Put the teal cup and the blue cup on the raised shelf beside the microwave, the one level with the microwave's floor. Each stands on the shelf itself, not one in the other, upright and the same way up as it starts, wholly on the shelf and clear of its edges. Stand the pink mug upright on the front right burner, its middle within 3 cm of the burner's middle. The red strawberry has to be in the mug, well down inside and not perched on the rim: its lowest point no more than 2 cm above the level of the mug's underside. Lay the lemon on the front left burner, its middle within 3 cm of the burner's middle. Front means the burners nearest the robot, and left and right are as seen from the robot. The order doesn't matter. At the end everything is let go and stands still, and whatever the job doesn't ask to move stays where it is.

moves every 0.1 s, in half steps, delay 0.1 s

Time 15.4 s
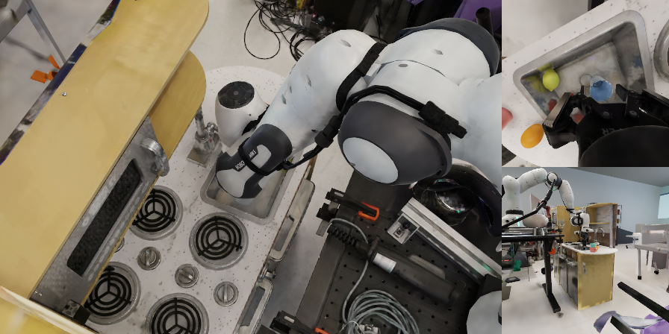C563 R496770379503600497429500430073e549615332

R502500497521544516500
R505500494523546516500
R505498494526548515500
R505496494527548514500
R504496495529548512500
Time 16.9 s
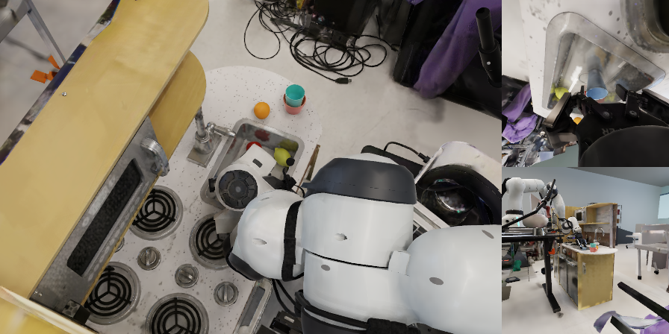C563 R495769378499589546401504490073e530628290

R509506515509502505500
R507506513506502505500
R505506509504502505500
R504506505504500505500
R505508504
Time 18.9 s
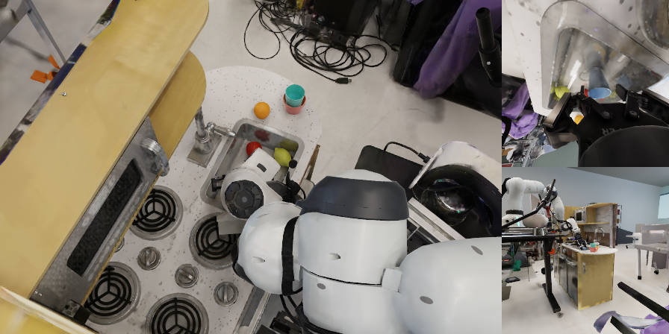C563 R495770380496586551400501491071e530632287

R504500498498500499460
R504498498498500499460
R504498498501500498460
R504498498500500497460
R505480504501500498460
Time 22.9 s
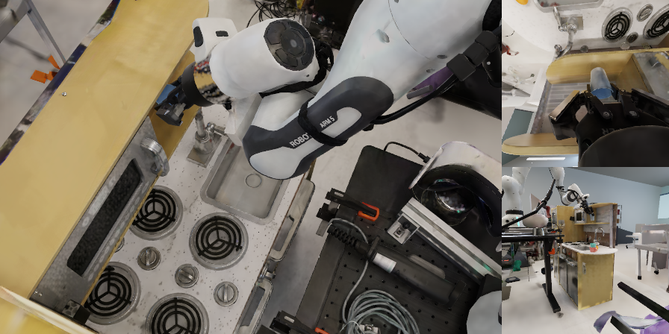C563 R461686379442577526459500409048e571572321

R487538507496506499490
R487538507496506499490
R488538506496506499490
R488534506496506499490
R489524504496506499490
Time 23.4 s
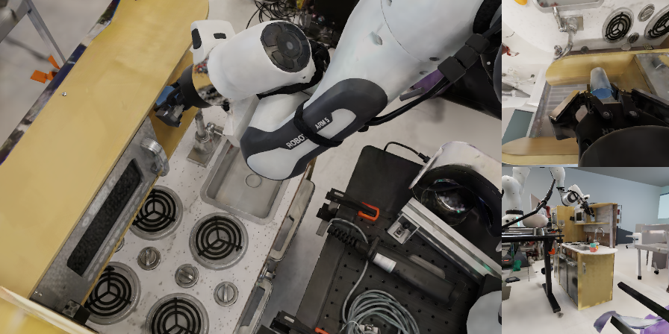C563 R461688380443578526459500409048e570573322

R492510504
R498500503
R502494501
R506496499
R507496498
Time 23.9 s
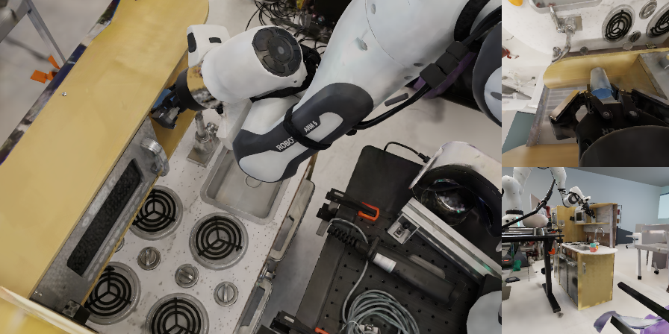C563 R459691381443578526457499410048e567575322

R505496496
R505496496
R505496496
R505496496
R505496496
R505496496
R505498496
R506500495
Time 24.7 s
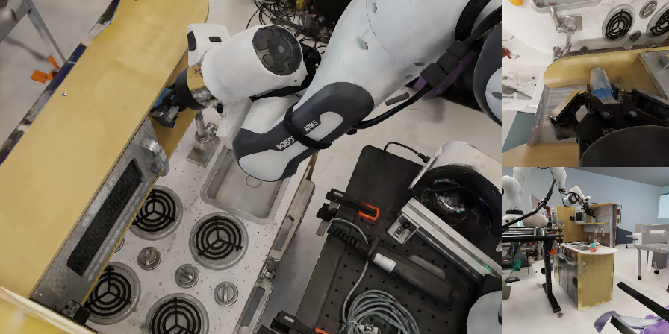C563 R459690381443578527456499410048e567575322

R506502495
R505502496
hold
hold
hold
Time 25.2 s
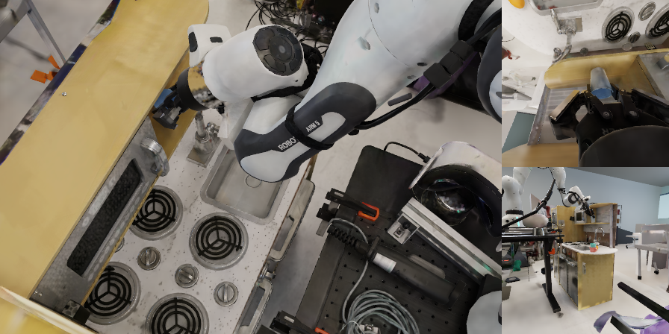C563 R459691380444578526456499410048e568575322

hold
R500500500502500501519
R500500500502500501519
R500498500502500501519
R499498502502500501512
R511482496
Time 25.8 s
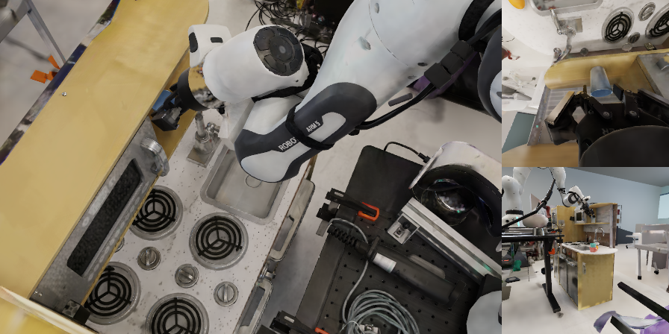C563 R460691380444578526456499410065e568574322

R523466490
R551468496498506499500
R576476506497514498500
R583486511497516498500
R582512521495518496500
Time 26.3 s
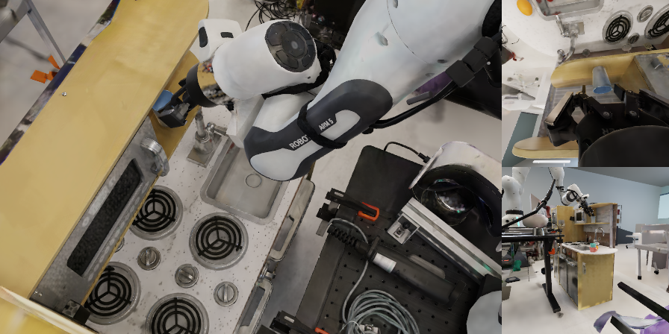C563 R466687380445579528453499412067e571571319

R576530526495520496500
R570544534495524496500
R563552536495524496500
R556556539496526499500
R552560540496524499500
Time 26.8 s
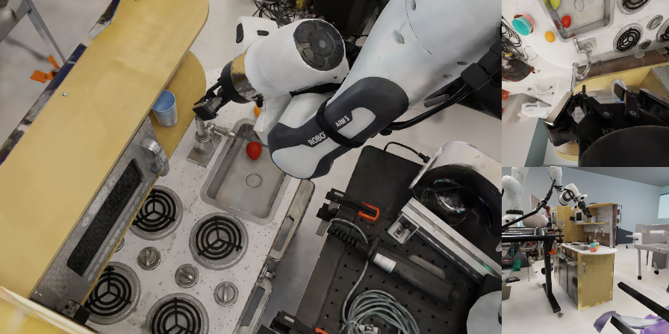C563 R482692387454582533441499420067e572568317

R551566545497526500500
R552568548497528500500
R549568548500530500500
R548568550500532500500
R548568550502534501500
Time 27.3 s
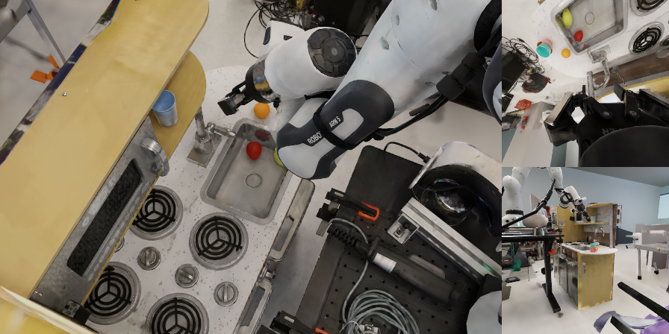C563 R495702395463584538426498433067e568571318

R537560544502530501500
R539560548504534501500
R541560552504538501500
R526550545506530502500
R525552550507532501500
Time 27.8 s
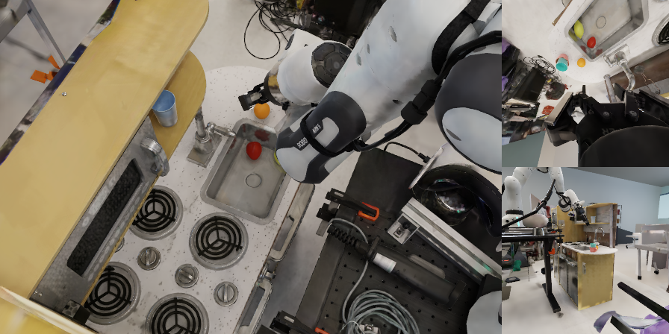C563 R507711402474585545412498453067e561577316

R530554556507536501500
R538558562508542499500
R539564563508544499500
R538572565508546496500
R537578567508546496500
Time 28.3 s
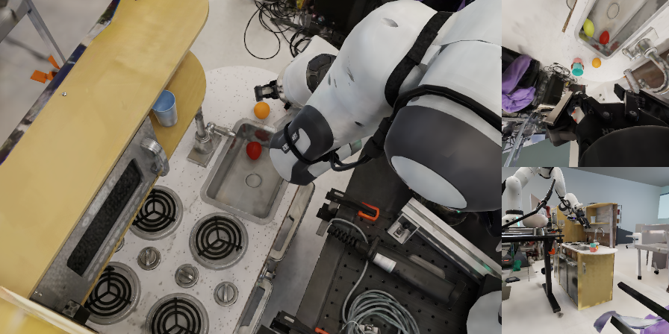C563 R518718409487584552402498479067e552585313

R520566553507530498500
R512570553507524498500
R512572550505520496500
R514570551504520495500
R509566547504516495500
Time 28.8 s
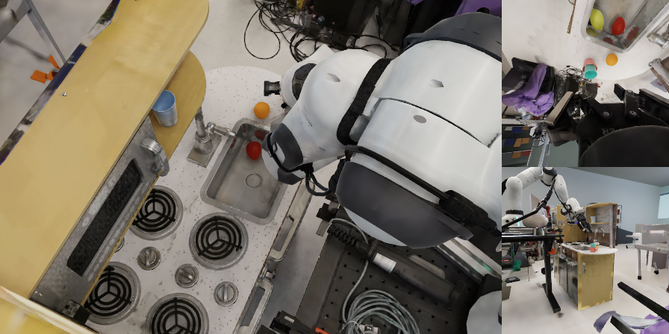C563 R525727416500583556400499501067e543597310

R501556538502512497500
R494554531502506497500
R492550527
R492546524
R493546522500500497500
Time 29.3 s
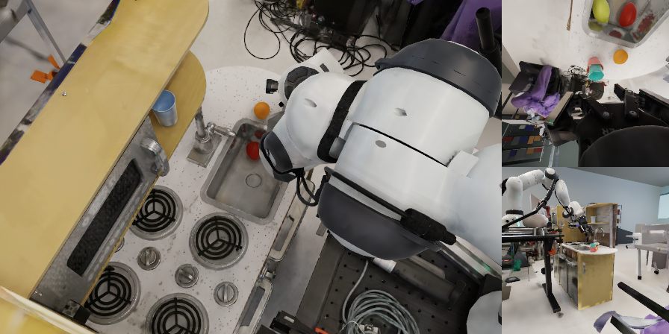C563 R527733421505582557400500509067e539606310

R494544521
R494544521
R494544521498500499500
R495542519
R494536518
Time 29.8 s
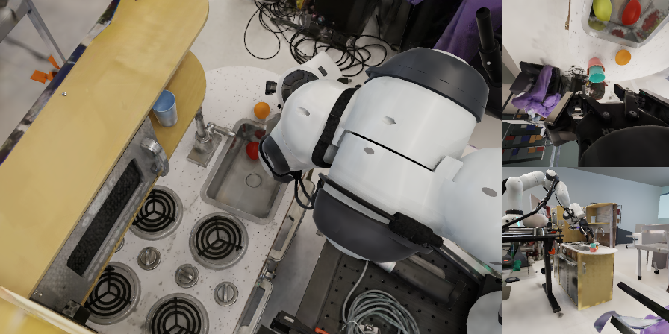C563 R527736422506581558400500510067e538609310

R493532515
R493530512
R493528512
R494528511
R494526511
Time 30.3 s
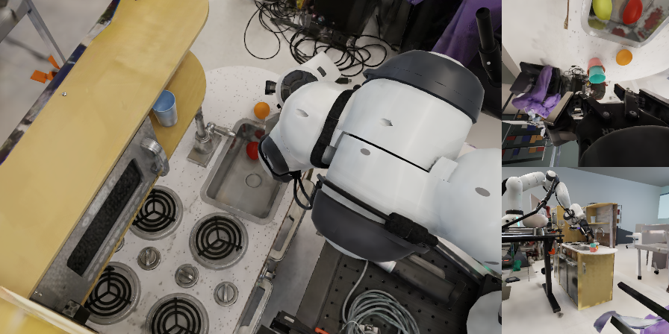C563 R527738423506582558401500510067e538611311

R495522506
R496514502
R496506499
R497498498
R497494498
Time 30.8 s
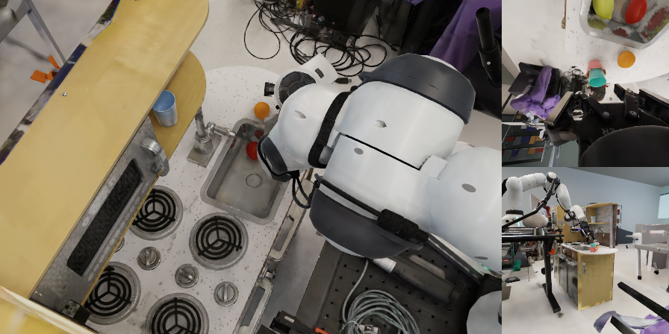C563 R527741425506582557401501510067e538614313

R500494497
R501494496
R502494497
R502494497
R502494497
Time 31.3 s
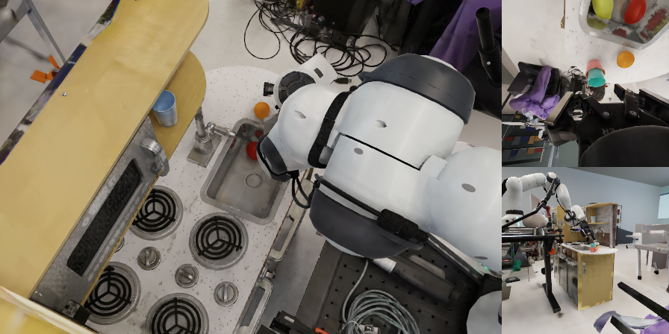C563 R527741425506582557400501509067e538614313

R502494497
R502496497
R504496495
R504498495
R504500495
R501500496
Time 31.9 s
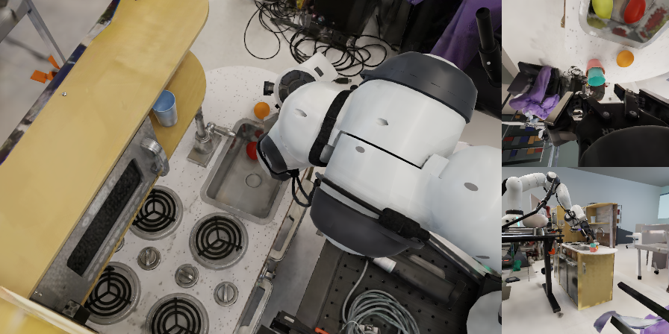C563 R527740425506582557400501509067e538614313

hold
hold
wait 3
R503518510501500498505
R503534515501500498505
R506544522
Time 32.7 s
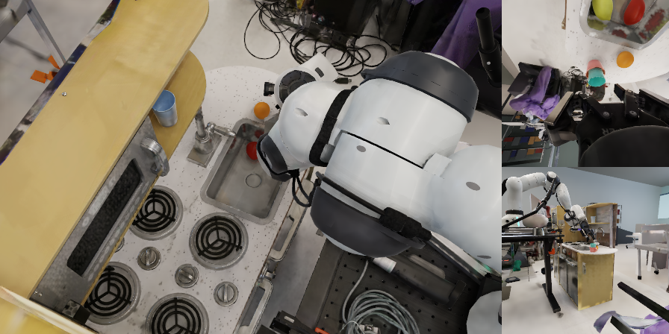C563 R527741424506582557400501510069e538614313

R505550526
R500548530
R497544530
R492540529
R492536527
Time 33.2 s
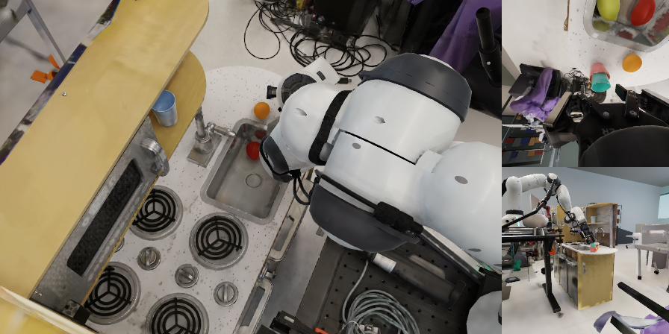C563 R529746426507583556401502510072e538617315

R492536527
R492532524
R492530524
R493530522
R492528519
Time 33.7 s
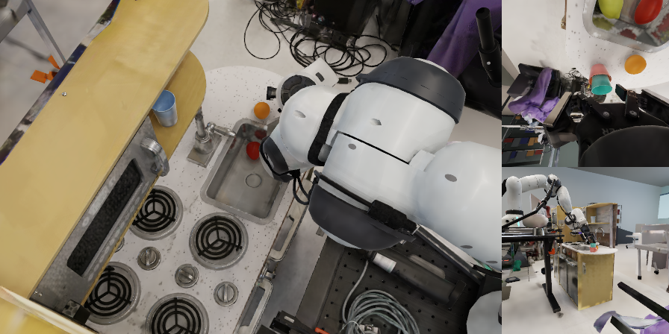C563 R529749427507583556400502510072e538620317

R494524518
R492522517
R493518515
R493518515
R493518515
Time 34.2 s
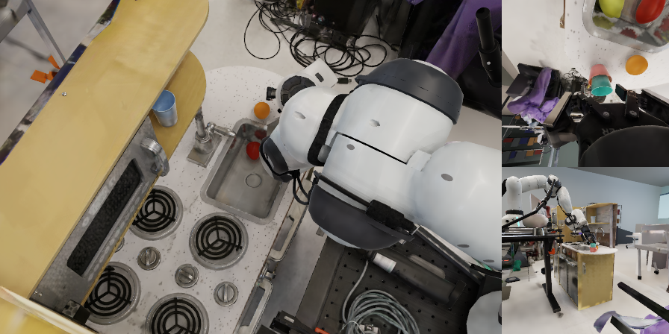C563 R529750428507583556400502510072e538622317

R495516514
R497514510
R498508506
R499500504
R499494502
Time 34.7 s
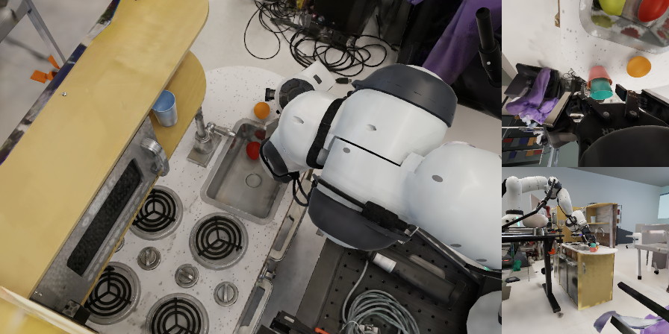C563 R528753429507582557400501510072e539625318

R500492503
R502492501
R503494500
R502494497
R501496496
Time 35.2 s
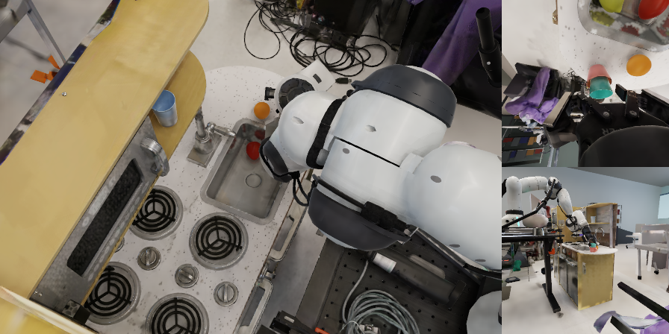C563 R528752430506582557400501509072e539625318

R501498496
R501498496
R501498496
R501496496500502500460
R501496496500502500460
R502496494500502500460
R502498494500500500460
R504498495498500499460
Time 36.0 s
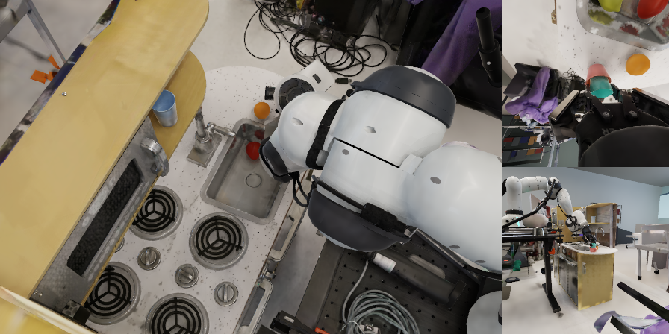C563 R527752430506581558400501510049e538625318

R504498495498500499460
R502492497500500500460
R501486498500500500460
R500472500
R498462499
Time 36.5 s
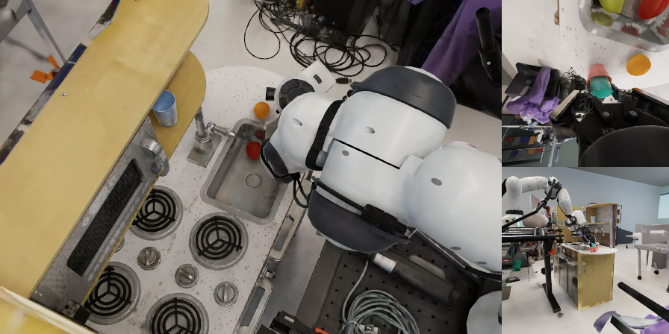C563 R528752430507581558400501510048e538624317

R498446499
R498436499
R493418492497496500490
R490404487496492499490
R469390465493482499490
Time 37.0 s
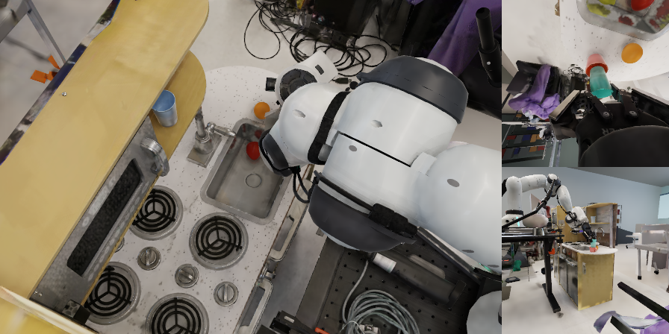C563 R527742430506580559401500510048e539617316

R451378449490472503490
R431376429489462504490
R418378416488456506490
R410382410489450507490
R409386409489448507490
